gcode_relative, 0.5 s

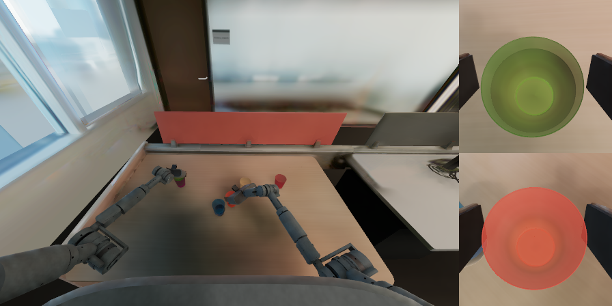R 603 -13 88, 48 42 -77, 66 -76 0, 78. L 760 351 109, 64 -2 -77, -5 -100 -1, 88. Base. Camera 23 2 886, 78 0 -62, 0 -100 0

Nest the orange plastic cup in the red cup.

T1 G91 G1 X3.6 Y-13.2 Z45.1 A0.2 B0.2 C-0.4 S71.8
T2 G91 G1 X-17.8 Y-6.4 Z22.8 A-0.1 B-0.1 C0.1 S88.0
